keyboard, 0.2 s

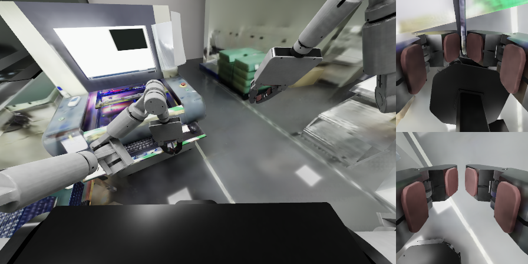R 315 332 537, 4 88 47, 99 1 -11, 23. L -156 647 403, 0 100 0, 98 0 19, 17. Base. Camera 882, 1 74 67, 100 -1 0

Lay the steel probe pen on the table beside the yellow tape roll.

L> a1 r1 w1 x1
